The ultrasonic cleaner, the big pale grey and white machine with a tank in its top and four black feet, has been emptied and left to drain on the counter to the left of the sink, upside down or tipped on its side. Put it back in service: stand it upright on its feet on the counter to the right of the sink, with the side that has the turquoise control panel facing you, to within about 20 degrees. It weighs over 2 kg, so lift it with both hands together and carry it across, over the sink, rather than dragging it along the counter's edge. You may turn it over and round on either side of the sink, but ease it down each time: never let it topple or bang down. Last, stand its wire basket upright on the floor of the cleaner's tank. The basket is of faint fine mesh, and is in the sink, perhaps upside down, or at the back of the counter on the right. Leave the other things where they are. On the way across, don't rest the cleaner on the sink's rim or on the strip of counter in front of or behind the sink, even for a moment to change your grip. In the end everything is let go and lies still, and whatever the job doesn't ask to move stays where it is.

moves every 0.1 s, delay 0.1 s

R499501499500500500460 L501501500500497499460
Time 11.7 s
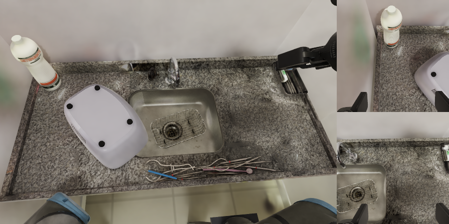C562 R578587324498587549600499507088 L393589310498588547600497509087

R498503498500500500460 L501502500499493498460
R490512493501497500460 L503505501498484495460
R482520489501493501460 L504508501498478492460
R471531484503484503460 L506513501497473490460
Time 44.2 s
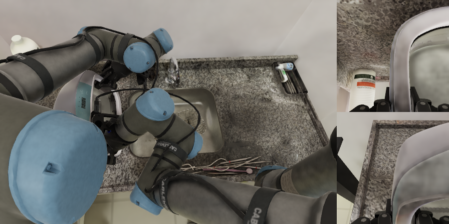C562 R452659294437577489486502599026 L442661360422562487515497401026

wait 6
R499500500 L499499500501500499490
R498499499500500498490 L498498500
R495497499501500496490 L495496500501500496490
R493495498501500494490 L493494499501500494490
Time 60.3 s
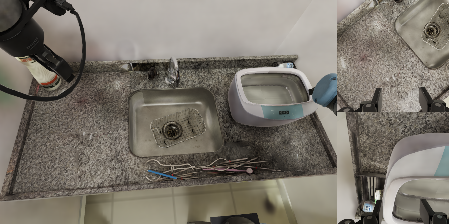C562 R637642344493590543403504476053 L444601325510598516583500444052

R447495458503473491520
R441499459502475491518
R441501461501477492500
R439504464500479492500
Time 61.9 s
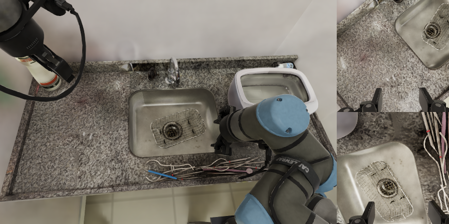C562 R544654309489597523487521403072 L444601325510598516583500444052

R434524515493478492500
R437528521491477493500
R439530523491476493500
R445537527491478494500
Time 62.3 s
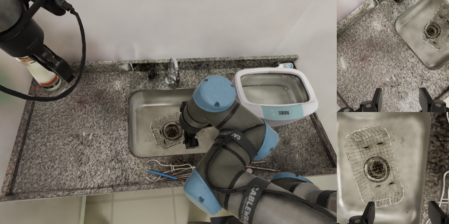C562 R520664315494599510517511402072 L444601325510598516583500444052

R449541528492481495500
R461544525495489497500
R471544520498496499500
R485534511
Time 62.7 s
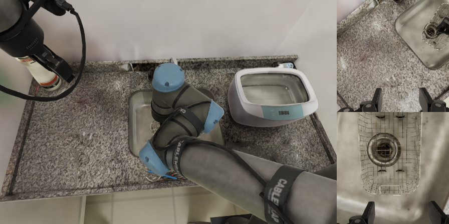C562 R503679324499600500537501407072 L444601325510598516583500444052

R492524506
R497510502
R499505501
hold
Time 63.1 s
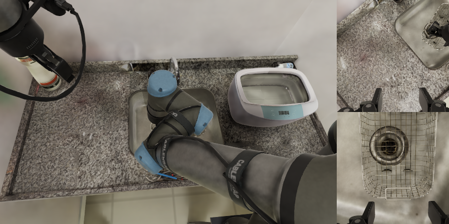C562 R501687326499600501537501407072 L444601325510598516583500444052

hold
R499509501500499499500
R499518501
R499527501
R500529500
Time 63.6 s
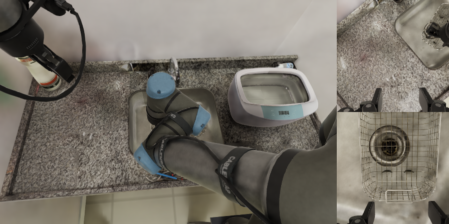C562 R500692327500600501538501407072 L444601325510598516583500444052

R500530500
R500530500
R500523500
R500516500
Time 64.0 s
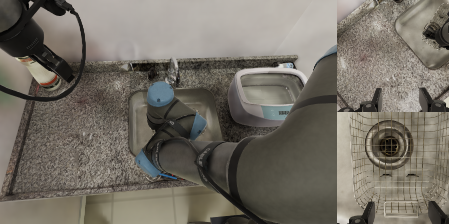C562 R500702327500600501538501407072 L444601325510598516583500444052

R500507500501500499460
R500503500501500499460
R500500499501500500460
R500500500500500500460
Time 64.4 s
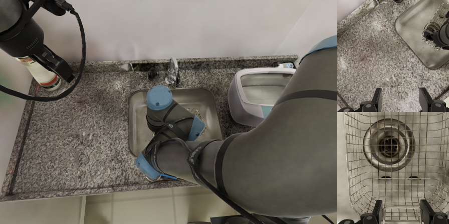C562 R500705327501600501538501407052 L444601325510598516583500444052

R500500500500500500460
R500500500500500500460
R500500500500500500460
hold
